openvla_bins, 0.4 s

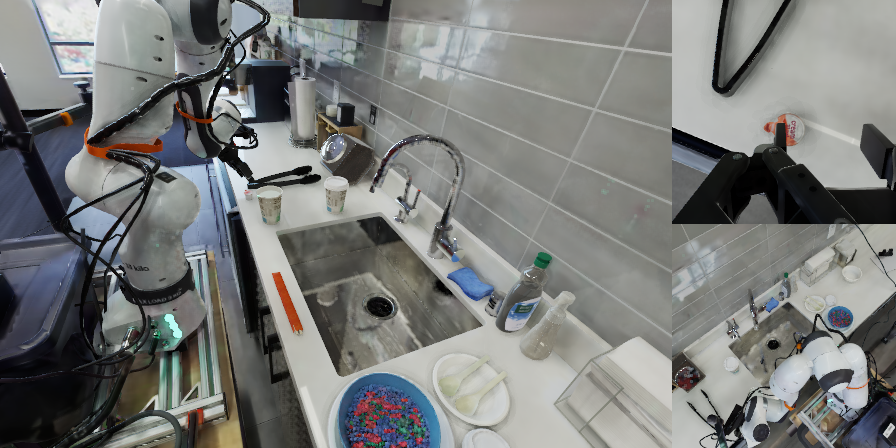R -324 -170 1198, 29 55 78, 69 44 -57, 59. Camera 657, 5 -83 -56

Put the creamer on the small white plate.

111 130 130 133 125 120 167
